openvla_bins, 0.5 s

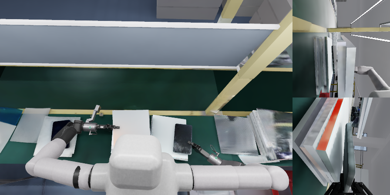R 280 294 1074, -75 -51 42, -13 -51 -85, 12. L -183 200 1072, 100 6 -1, 2 -46 -89, 24. Camera 1175, 1 -45 -89

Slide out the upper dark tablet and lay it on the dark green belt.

132 115 96 131 125 130 0 128 128 128 128 128 128 0
